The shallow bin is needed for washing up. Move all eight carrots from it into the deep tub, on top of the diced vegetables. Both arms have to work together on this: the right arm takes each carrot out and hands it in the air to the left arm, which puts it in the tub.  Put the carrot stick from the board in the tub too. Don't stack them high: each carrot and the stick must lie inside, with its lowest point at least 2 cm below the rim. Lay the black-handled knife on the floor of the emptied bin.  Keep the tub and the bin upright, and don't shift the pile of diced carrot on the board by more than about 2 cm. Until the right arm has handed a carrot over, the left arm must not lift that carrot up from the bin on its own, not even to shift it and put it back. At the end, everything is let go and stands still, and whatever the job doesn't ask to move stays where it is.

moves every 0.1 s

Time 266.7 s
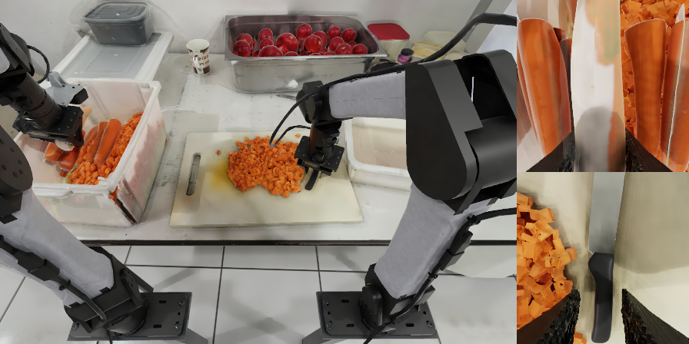C553 R537633351507599512591499459037 L397605352488597523599513496031

R500507495
R500506495
R499503498
hold
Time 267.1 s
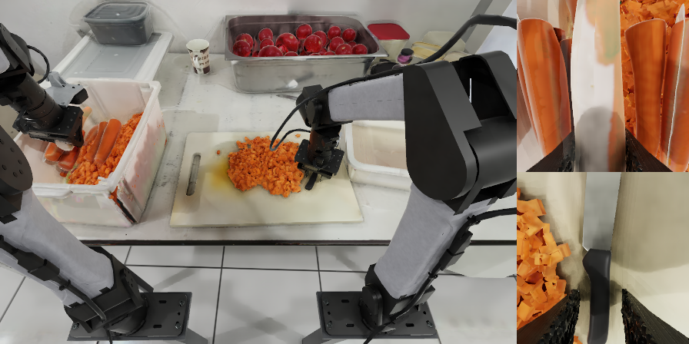C553 R537635350507599511591498459037 L397605352488597523599513496031

hold
hold
hold
hold
R500500499499500501463 L500500500500500500514
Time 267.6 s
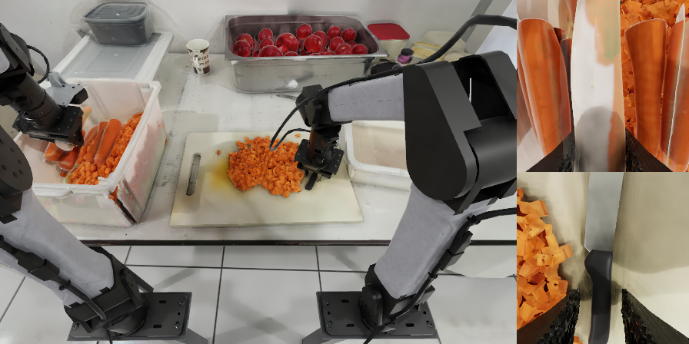C553 R537635350507599511591498459026 L397605352488597523599513496031

R500500499499500501463 L500500500500500500512
R500500499500500501486 L500500500500500500510
R500500499500500500486
R500500499500500500486
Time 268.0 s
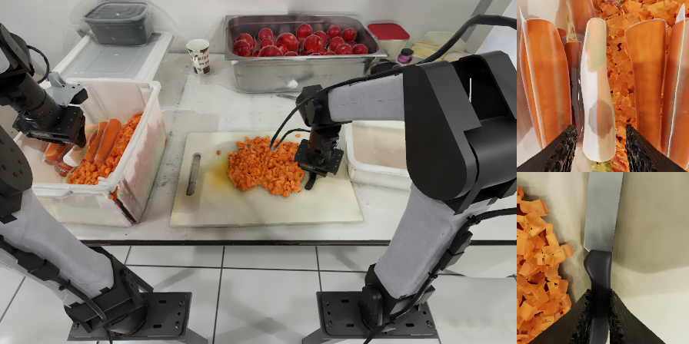C553 R537635350507599511591498459015 L397605352488597523599513496042

hold
R500486499 L500486500
R500472499 L500473500
R500449500 L506455499503500497500
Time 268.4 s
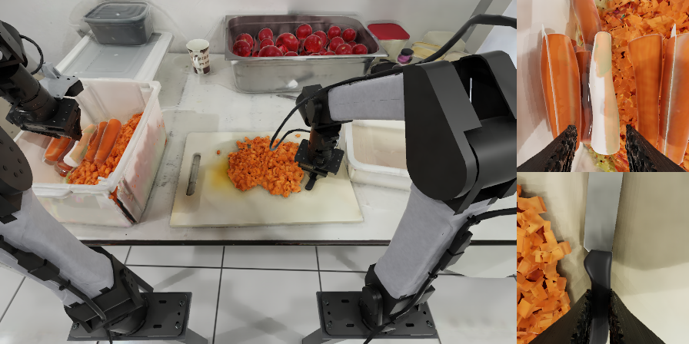C553 R537633350507599509591497460015 L395598354486595527599515497042

R499427502 L514449493505501492500
R500412502 L525454487508502486500
R503410496 L532459485511502481500
R518430492 L529477487507503484500
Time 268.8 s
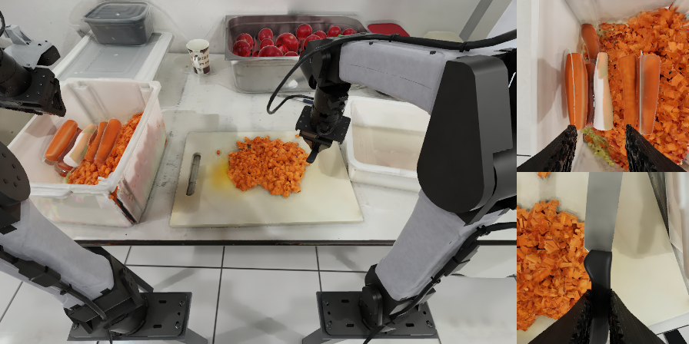C553 R535610355505599515592501460015 L398582352493592538600509498042

R532449491496500499490 L523491493503503487500
R530469489495500499490 L516502498500502491500
R533480494497500499490 L511505499498501493500
R533486499 L509505499498501494500
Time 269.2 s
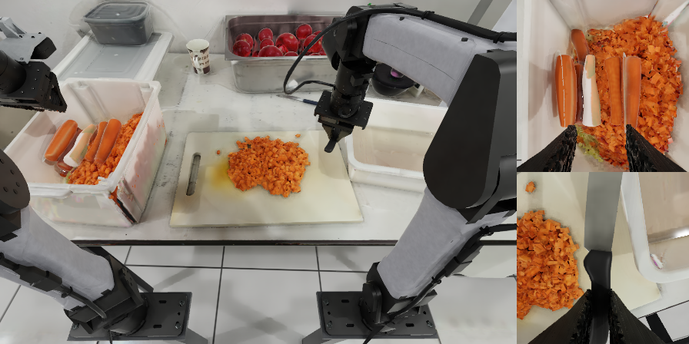C553 R544604355506599511591499458015 L401580351498591541600504497042

R538488505 L508505499498501495500
R543488509 L506505500498501496500
R542489511 L504504500499500497500
R539491513501497500490 L502504501
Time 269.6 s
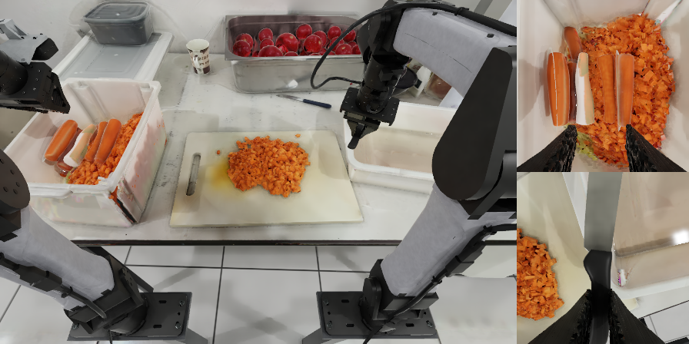C553 R559603357507599511590499457015 L403580351501592540600500496042

R539494513500497500490 L501504501
R540495513500497500490 L500504501
R540497512501497500490 L500504501
R540498512501497500490 L500504501
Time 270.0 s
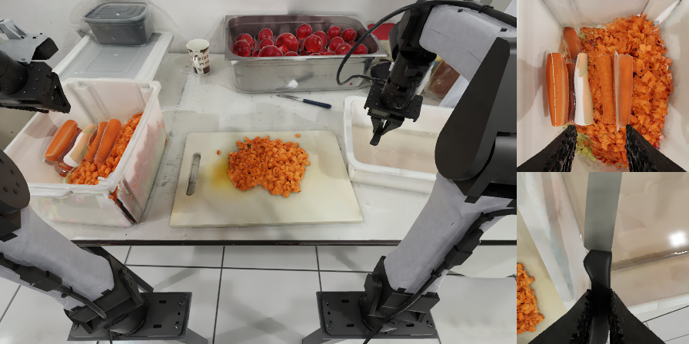C553 R572604360507599509591498458015 L403580351502591540600500497042

R534507512501497500490 L500504501
R530515514502497500490 L499503500
R519525512503497500490 L499503500
R512533511504498500490
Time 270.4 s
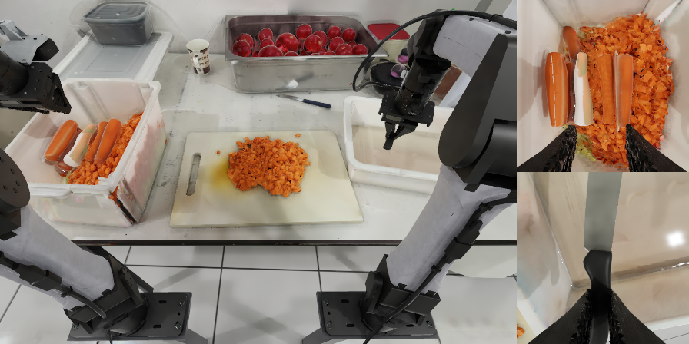C553 R580610361506600508591497459015 L403581351502592540600499497042

R506539508503498500490
R504540510504499500490
R505537512505500500490
R505532513506500500490
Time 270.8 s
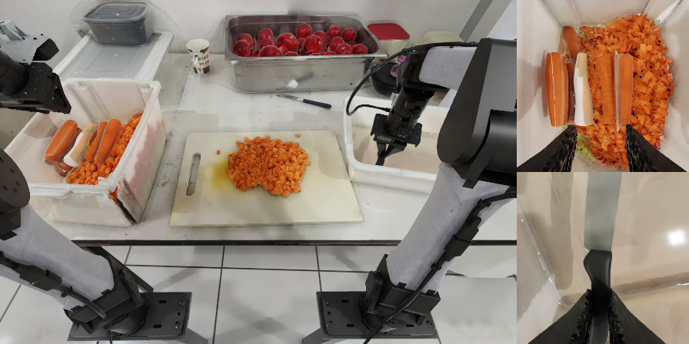C553 R580624360505600506592497461015 L403581351502592540600499497042

R506525514506501500490
R506520513506501499490
R506516512505501499490
R505513509504501500490
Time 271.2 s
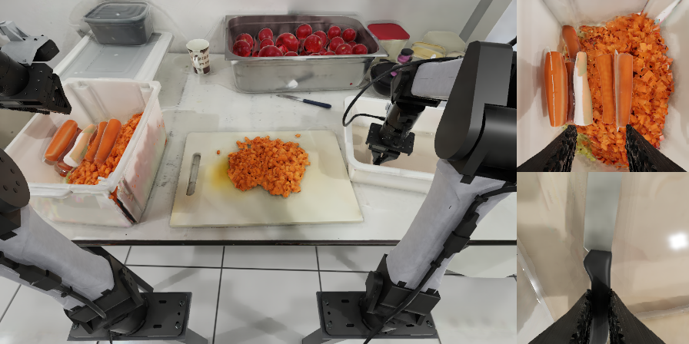C553 R580631361505600508592498461015 L403581351502592540600499497042

R505509508503501500490
R504508506503501500490
R504508506
R504509504
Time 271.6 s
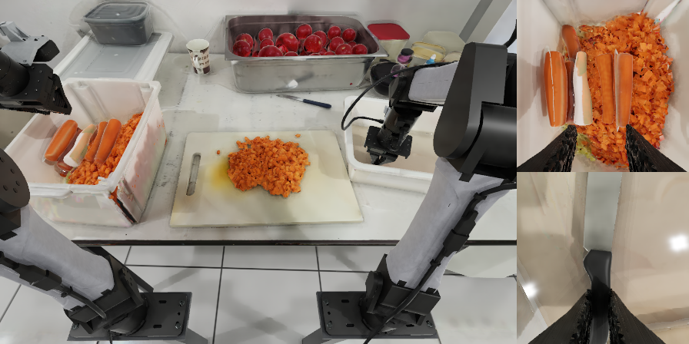C553 R581634362506599509592498461015 L403581351502592539600499497042

R504509505
R504508504
R504505505
R504503504
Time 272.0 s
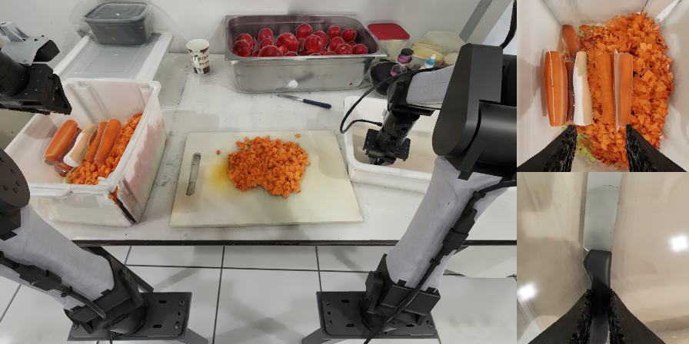C553 R581637362506599509592498461015 L403581351502592539600499497042

R503501504
R503501504
R503501503
R503501503
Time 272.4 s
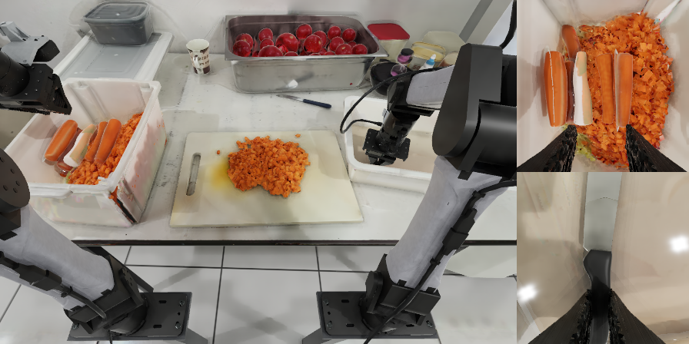C553 R581637362506599510592498461015 L403581351502592539600499497042

R503500503
R502500502
R501500502
hold
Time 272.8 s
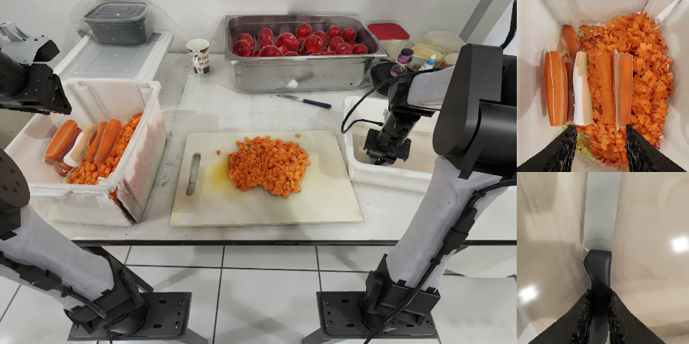C553 R581637362506599510592499460015 L403581351502592539600499497042

hold
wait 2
R501499501500500500526
R500499501500500500526
R500499501500500500520
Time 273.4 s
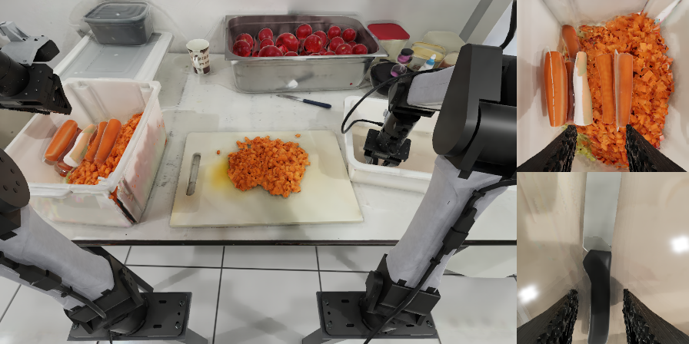C553 R581637362506599510592499460039 L403581351502592540600499497042

hold
R500498501
R500498501
R500484501
R500470500
R500450497
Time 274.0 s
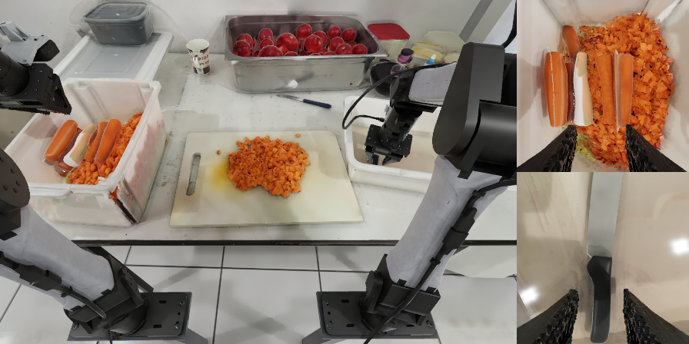C553 R582635364506599512592499460039 L403581351502592540600499497042

R499434490
R498421484
R497414481
R496439478
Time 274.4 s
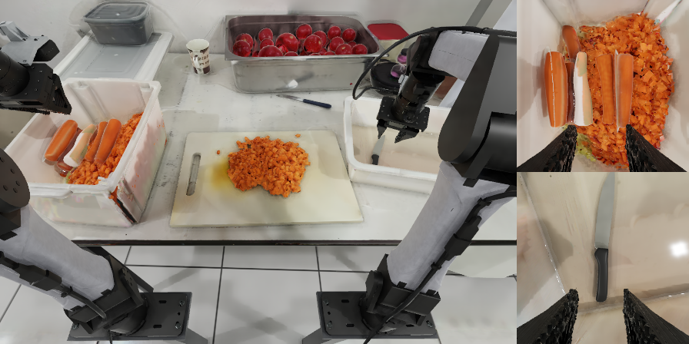C553 R583613367507599516591500460039 L403581351502592540600499497042

R495467477495500501500
R495490476494499501500
R497494482495500500500
R498493487
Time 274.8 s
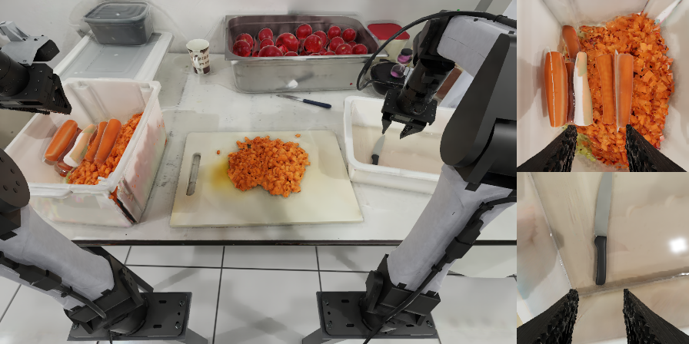C553 R582609364506599512592500460039 L403581351502592540600499497042

R499493489
R499493491
R499493494
R499495496
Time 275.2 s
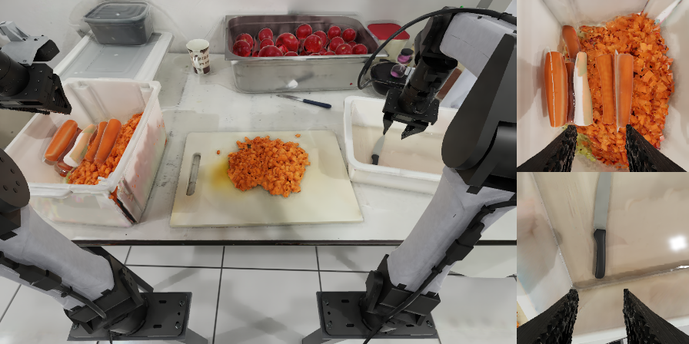C553 R581607362505599511592500460039 L403581351502592540600499497042

R500499497
R500503499
R500504499
R500503500
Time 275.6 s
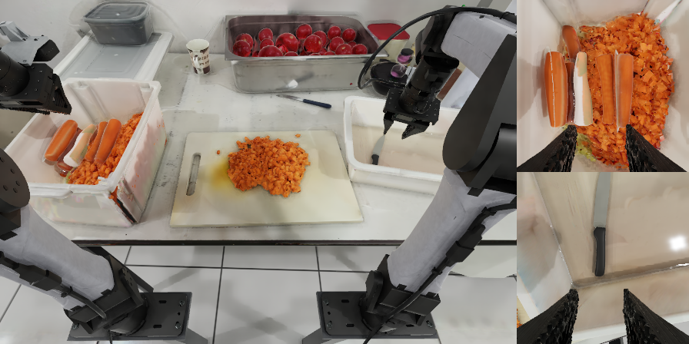C553 R581607361505599511592500460039 L403581351502592540600499497042

R501502501
hold
hold
hold
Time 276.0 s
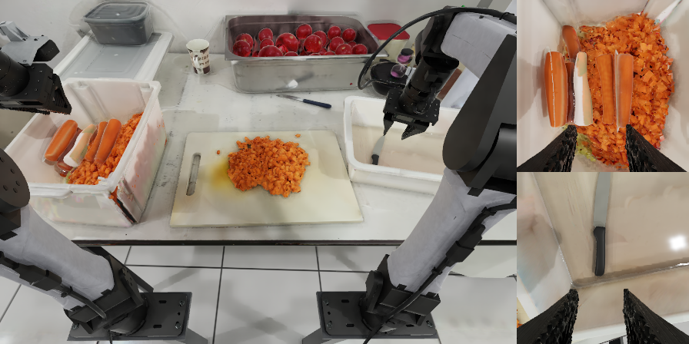C553 R581607361505599511592500460039 L403581351502592540600499497042

hold
hold
hold
hold
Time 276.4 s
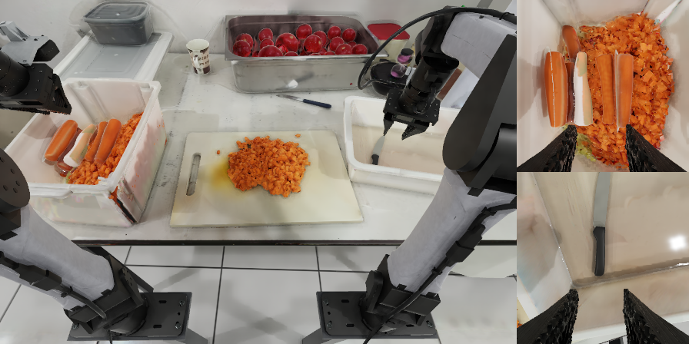C553 R581607361505599511592499460039 L403581351502592540600499497042

hold
hold
hold
hold
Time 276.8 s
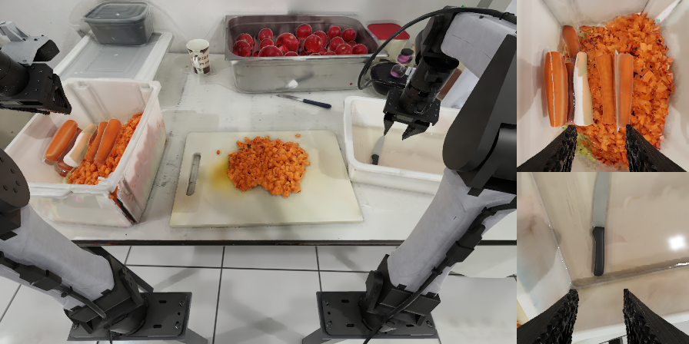C553 R581607361506599511591499460039 L403581351502592540600499497042

done
